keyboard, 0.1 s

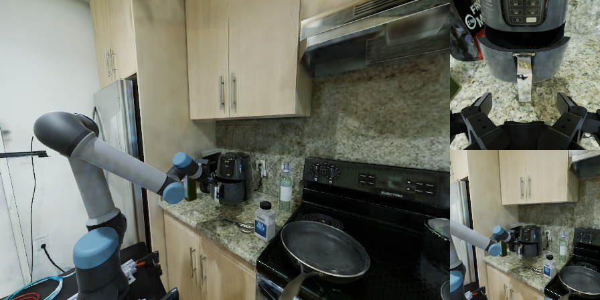R -92 329 901, 37 64 67, 87 0 -49, 85. Camera 530, 0 14 99, 100 1 0

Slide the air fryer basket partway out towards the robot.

esc
